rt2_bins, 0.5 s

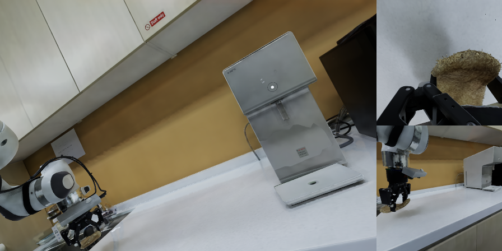R 521 478 69, 13 17 -98, -89 46 -4, 65. Camera 43 -295 283, 93 37 3, 34 -83 -44

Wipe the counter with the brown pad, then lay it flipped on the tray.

0 128 121 141 120 129 130 179
